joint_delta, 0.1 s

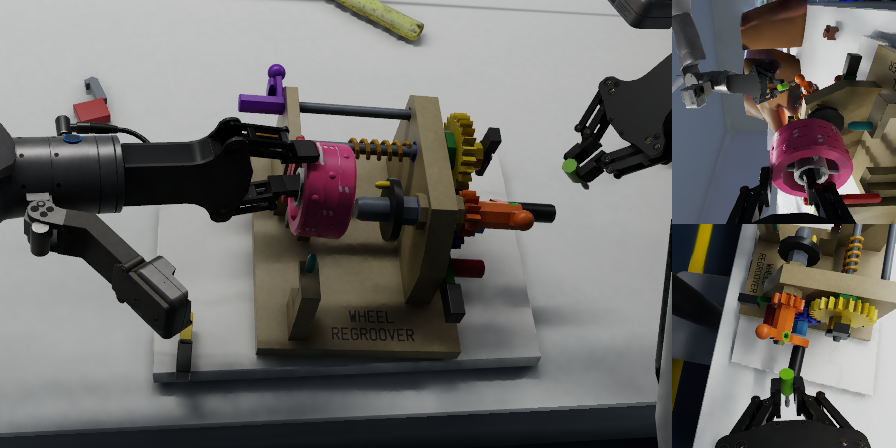R joints 99 42 -121 -62 55 -6 77, 462 -189 167, -21 56 -80, 97 22 -9, 12. L joints -73 53 108 -80 34 -46 36, 443 66 177, 12 -99 -8, -11 7 -99, 31. Camera 2 203 750, 55 -23 -81, -12 -97 19

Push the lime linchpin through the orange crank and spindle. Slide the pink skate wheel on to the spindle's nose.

R471568523451618600452488 L559442502573501512556495
